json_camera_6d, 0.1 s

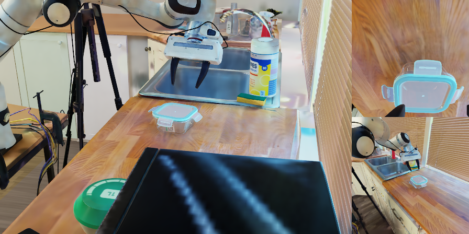R 33 -114 1433, -25 94 -22, 92 16 -37, 80. Camera 588, -1 -92 -39
{"arm": {"position": [0.033, -0.114, 1.433], "rotation": [0.314, 0.289, 0.904, 0.917, 0.155, -0.368], "gripper": 0.080}}

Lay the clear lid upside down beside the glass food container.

{"arm": {"position": [0.034, -0.081, 1.459], "rotation": [0.334, 0.290, 0.897, 0.908, 0.157, -0.389], "gripper": 0.080}}
